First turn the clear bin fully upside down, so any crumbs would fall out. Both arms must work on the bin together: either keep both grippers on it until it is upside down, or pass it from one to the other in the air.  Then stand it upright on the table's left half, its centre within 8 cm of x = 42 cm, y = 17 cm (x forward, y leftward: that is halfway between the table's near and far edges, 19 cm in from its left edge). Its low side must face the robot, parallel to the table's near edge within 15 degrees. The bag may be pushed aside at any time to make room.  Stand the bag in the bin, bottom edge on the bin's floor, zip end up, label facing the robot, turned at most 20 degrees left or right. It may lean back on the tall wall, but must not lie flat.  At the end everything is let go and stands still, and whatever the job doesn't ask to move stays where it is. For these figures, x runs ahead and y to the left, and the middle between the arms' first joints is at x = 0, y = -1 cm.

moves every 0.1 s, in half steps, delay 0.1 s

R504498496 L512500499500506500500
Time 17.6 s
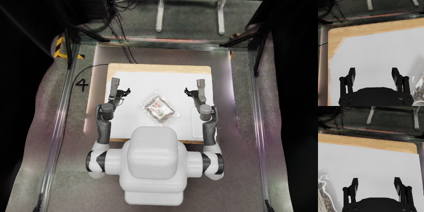C571 R560784372489559580599500513073e582774246 L449788373515561578598499481072e424776249

R505498492498496500500 L526502496500510500500
R513498483496492500500 L548502493500520498500
R521496477496490500500 L568502492500528498500
R519496481498494498500e547476485 L548502495500520500500
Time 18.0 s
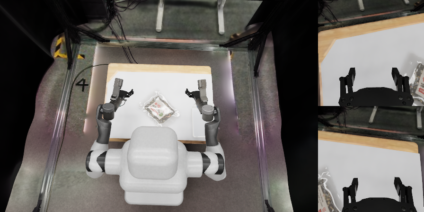C571 R561783369485560578598501519073e587772245 L458789372527561575595498468072e420775250

R519496483498494498493e549472485 L550504493500522500493e461486521
R519496479496490498493 L564504492500528498493e454482527
R519496481496492500495 L552504493500524500500
R519496481498494500500 L554502494500524500500
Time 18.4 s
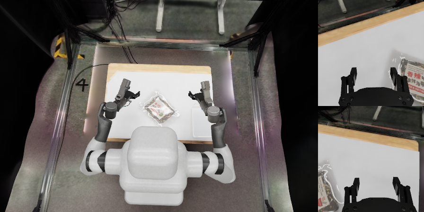C571 R564783366481562576597501523067e595767242 L468789370538561570589496454067e414773253

R521496477496492500500e551458479 L566502492500528500500
R519496479496492498500e553456482 L556502494500522500500
R523496480498492496494 L556502494500524500494
R517494477496490500494 L566502492500528498494e475482548
